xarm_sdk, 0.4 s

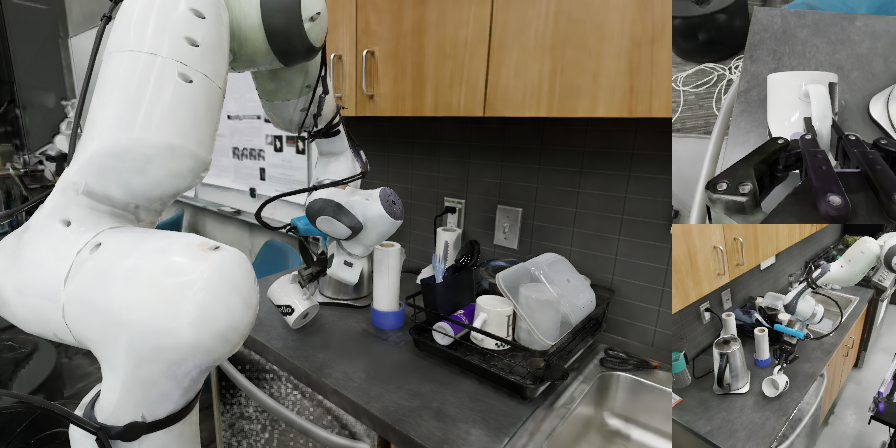R 500 377 127, -3 75 -66, 100 7 3, 17. Camera -99 -395 520, 65 72 -25, 74 -67 -1
arm.set_servo_cartesian([500.1, 377.4, 127.3, 177.1, -48.4, 96.1])
arm.set_gripper_position(162)

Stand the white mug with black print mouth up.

arm.set_servo_cartesian([501.9, 374.1, 131.4, 177.4, -47.3, 95.5])
arm.set_gripper_position(0)
